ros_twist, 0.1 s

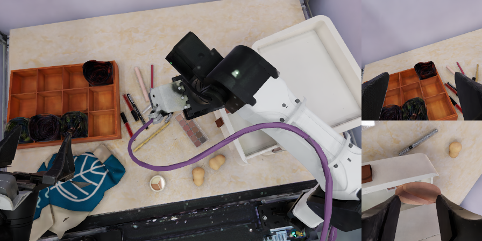R 352 -93 222, 28 11 -95, 94 16 30, 46. L 276 263 318, 94 -30 13, -29 -95 -15, 89. Camera 157 6 764, 23 -4 -97, -16 -99 0

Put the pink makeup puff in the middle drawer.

right_twist: {linear: {x: -0.126, y: -0.183, z: -0.080}, angular: {x: 0.07, y: 0.20, z: -0.04}}
right_gripper: {position: 0.030}
left_twist: {linear: {x: 0.000, y: 0.000, z: 0.000}, angular: {x: 0.00, y: 0.00, z: 0.00}}
left_gripper: {position: 0.089}
